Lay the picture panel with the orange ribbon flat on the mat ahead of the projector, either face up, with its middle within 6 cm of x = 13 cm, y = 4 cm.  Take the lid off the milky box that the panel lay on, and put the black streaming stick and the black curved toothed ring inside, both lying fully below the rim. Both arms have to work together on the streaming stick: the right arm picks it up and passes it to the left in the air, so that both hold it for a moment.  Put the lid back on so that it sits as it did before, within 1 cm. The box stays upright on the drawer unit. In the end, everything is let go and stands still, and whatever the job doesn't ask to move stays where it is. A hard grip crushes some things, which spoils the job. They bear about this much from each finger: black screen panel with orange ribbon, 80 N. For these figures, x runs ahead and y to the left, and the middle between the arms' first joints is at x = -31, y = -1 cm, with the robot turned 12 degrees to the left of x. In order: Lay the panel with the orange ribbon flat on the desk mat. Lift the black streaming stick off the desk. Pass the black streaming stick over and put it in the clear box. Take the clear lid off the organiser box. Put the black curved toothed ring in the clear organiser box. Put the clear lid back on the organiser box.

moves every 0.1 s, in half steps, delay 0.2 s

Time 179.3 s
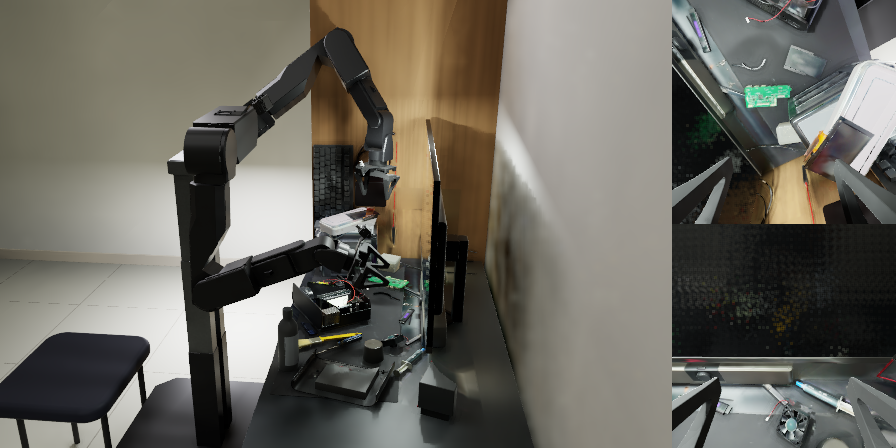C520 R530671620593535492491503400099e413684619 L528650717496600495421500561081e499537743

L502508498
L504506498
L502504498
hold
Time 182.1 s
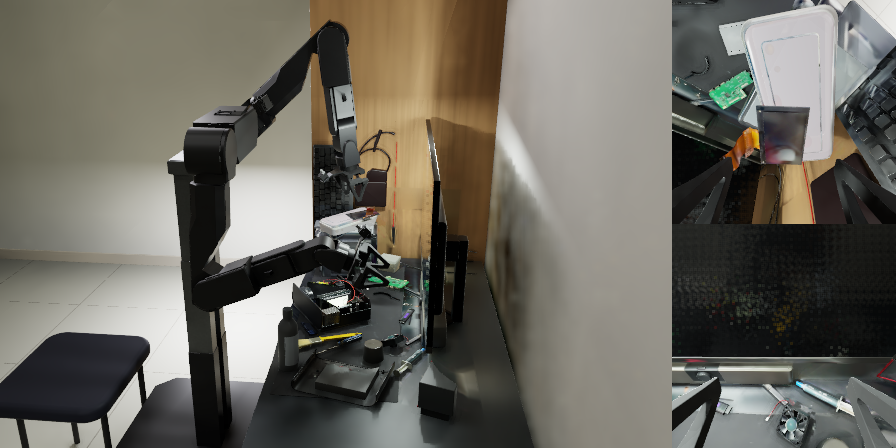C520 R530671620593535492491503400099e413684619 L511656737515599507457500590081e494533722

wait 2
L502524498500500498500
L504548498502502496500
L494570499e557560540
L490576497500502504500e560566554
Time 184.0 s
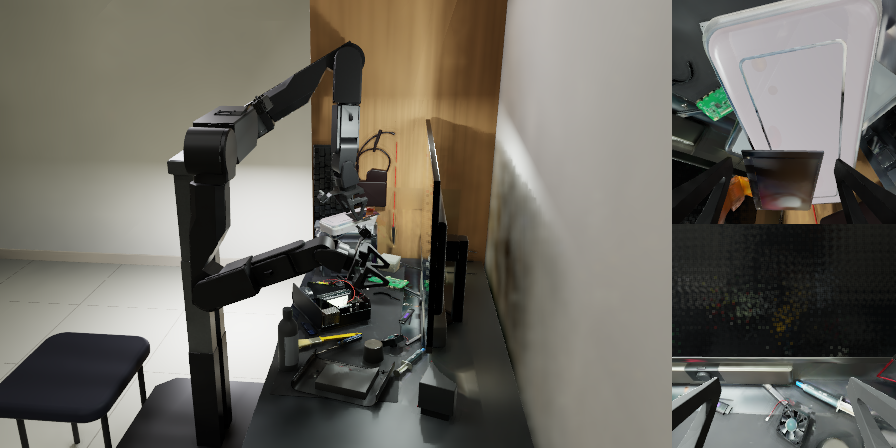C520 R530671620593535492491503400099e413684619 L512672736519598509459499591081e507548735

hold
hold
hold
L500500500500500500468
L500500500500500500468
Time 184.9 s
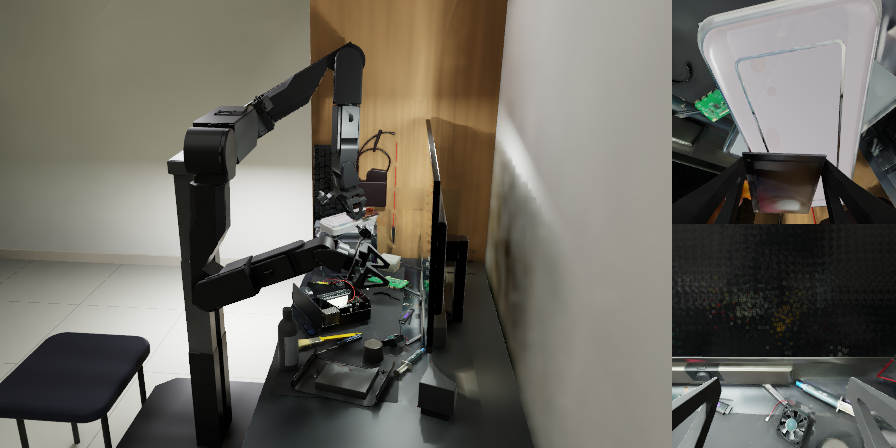C520 R530671620593535492491503400099e413683618 L512673737518598509458499591060e507548736

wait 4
R493494509494490501500 L500490500
R486490520486480500500 L500478500
R475480527473458497500 L501466488500506500490e482470532
R462478539465436496500 L503458477502514498490e478464535
R463480530461428494500 L512460444496536498490
R471484527465424496500 L512462432500560500490
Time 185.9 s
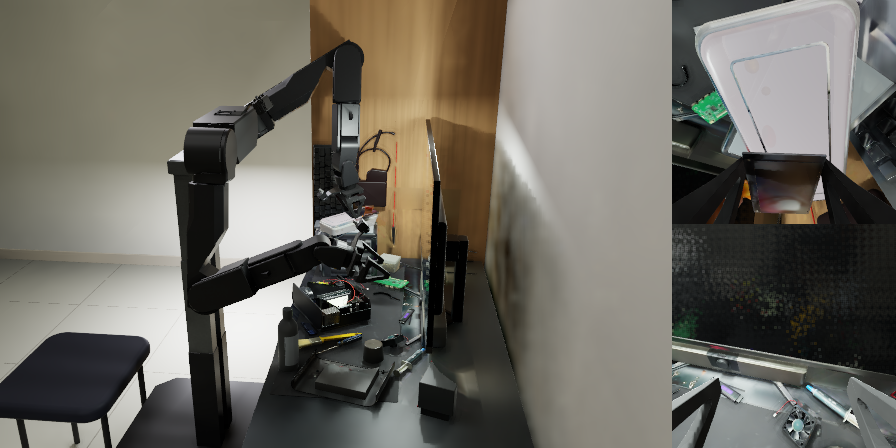C520 R527668628593534516520489403099e413679606 L511670735517598509462498592060e505546737

R483492526470420497493 L514472430502572500490e486478479
R498496514472422499493 L517480434500576500490e494490499
R505508507473424507493 L513492438494572503490
R507512509473422511500 L516500450496572500490
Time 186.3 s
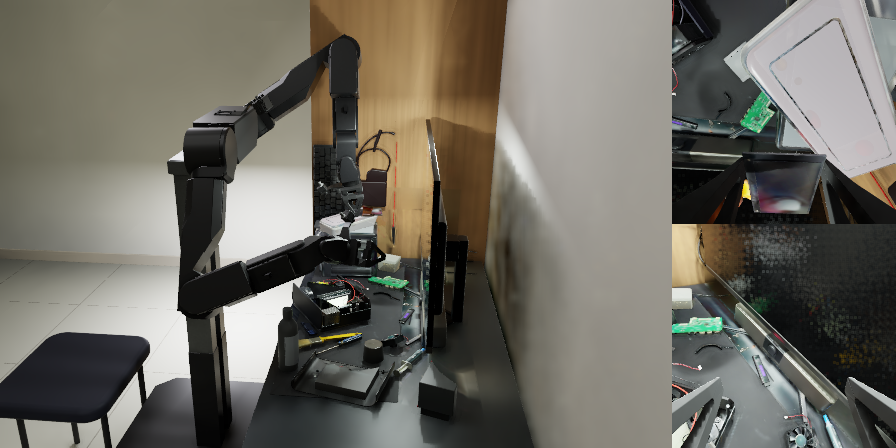C520 R520665638565539565576470442091e424662578 L514665720517598498520499598060e503542736

R516512516474426519495 L515506454496574502490e510516515
R519510522475434527500 L513512456498574504490e516524518
R516508538472454533495 L510516451491570505490
R514506555468474538500 L517514454494572501490
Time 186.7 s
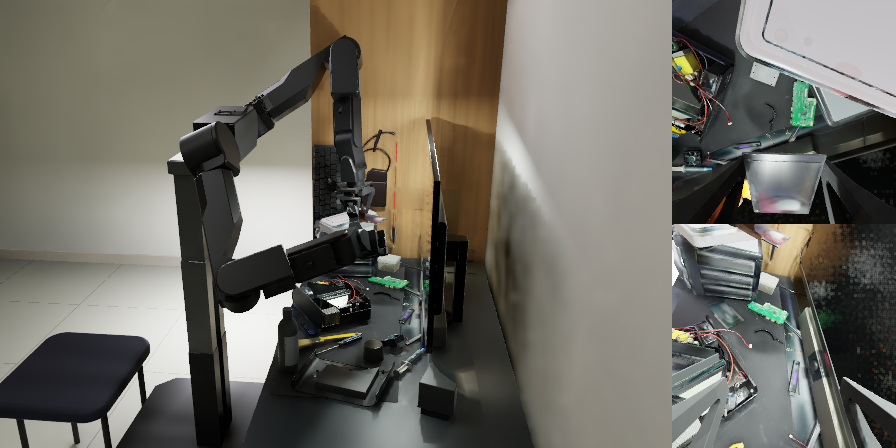C520 R519665645521555581596474493086e446647570 L516666711510599487566503575060e504544737

R497512565469486532500 L519516452498566500490
R493510559474500523500 L520520443500568498490e521536486
R486508540485500514500 L515522434501558494490e522542483
R484506534493496505500 L509520420495540494490
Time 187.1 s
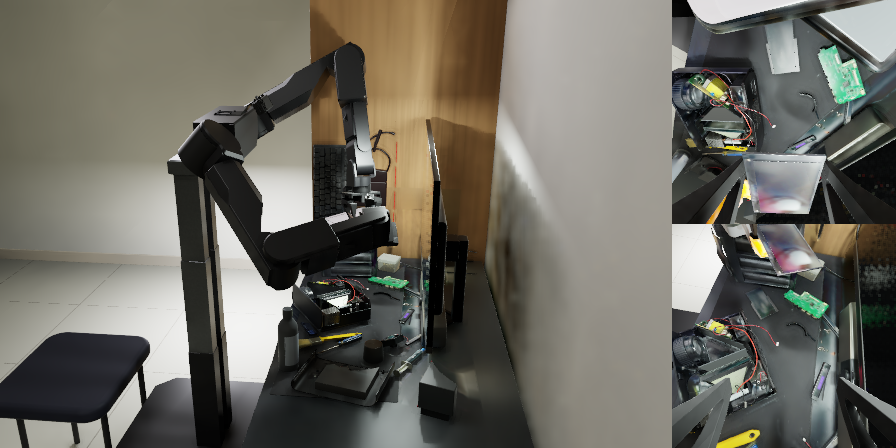C520 R521665655501572569600498501083e466633571 L518669702500599483596505528060e508549735

R495496523 L505518435501532492490
R494492515 L499520436505522489490e514532462
R497494508 L495522456503514494490e518538496
R497494506 L489522471
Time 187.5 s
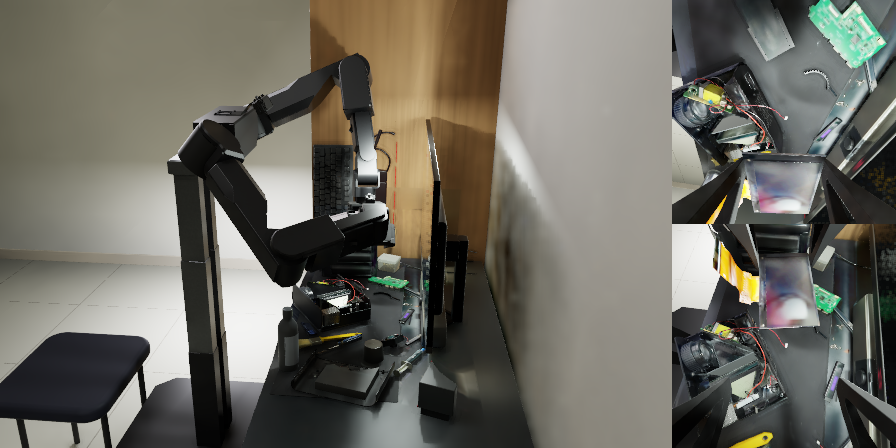C520 R519667658498574567600501502083e469632572 L520673689501599484600499506060e511556731

R497496506 L501510494
R497496506 L508500501e503504510
R499496506 L506498501e501502510
R500496504
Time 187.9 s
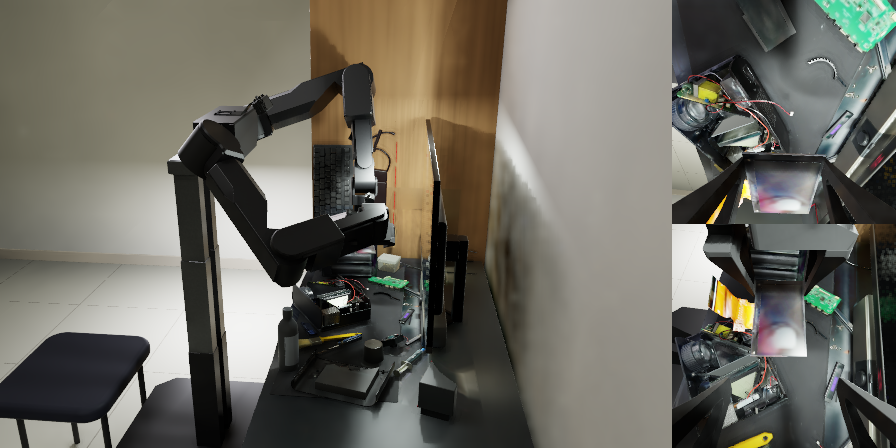C520 R519667658498574567600500503083e469632573 L518676686500598483600501503060e513560730

R500498504
hold
hold
hold
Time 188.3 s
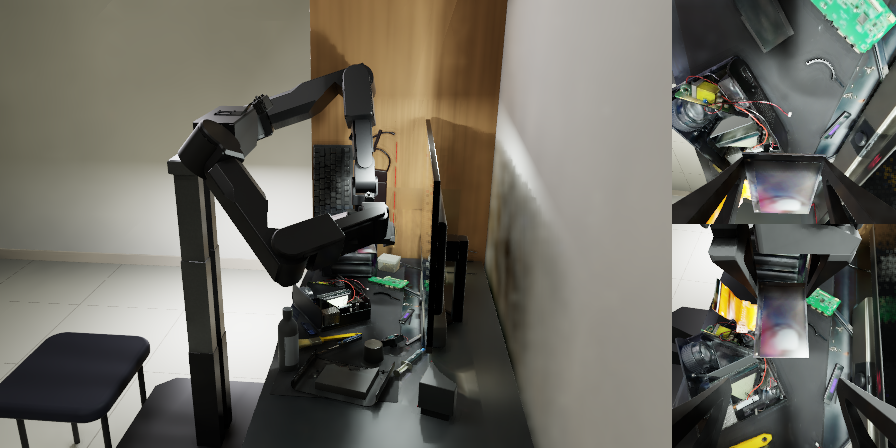C520 R519666659498574567600500503083e470633574 L518676686500598482600501504060e513561731

hold
R498520518500502502500
R496538537
R489548548501500506500
R487552542501500510500
R495542523499502506500
R501532510499504506500
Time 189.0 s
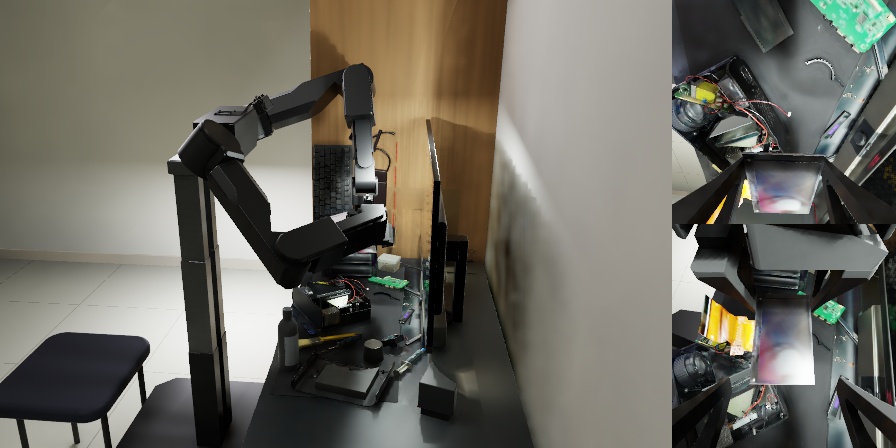C520 R518671668496574567600501504083e472637577 L518676686500598482600501504060e513561731

R500522500500504504500
R502518496
R501516492
R503512492
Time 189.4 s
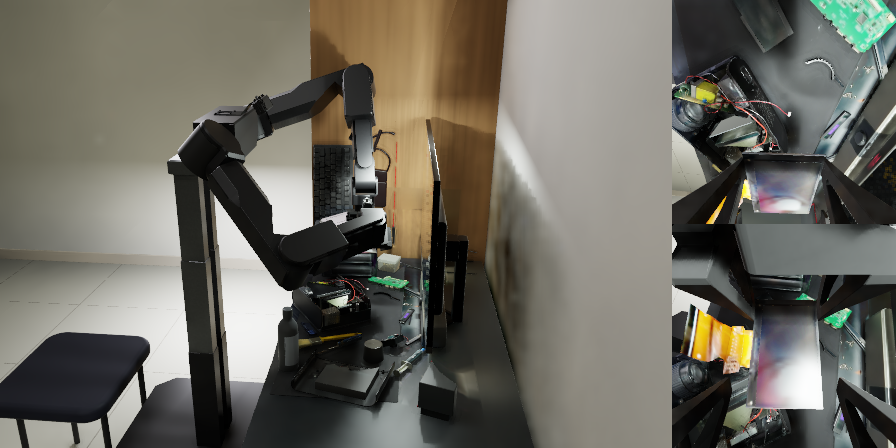C520 R518674670496574567600502504083e472639580 L518676686500598482600501504060e513561731

R503512494
R503512494
R501510494
R502506496
